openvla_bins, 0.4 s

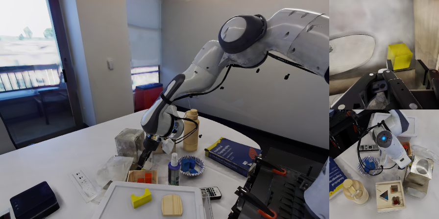R -119 283 784, -40 90 16, -19 9 -98, 40. Camera 590, -1 -93 -36

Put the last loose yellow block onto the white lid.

132 129 132 130 129 128 117
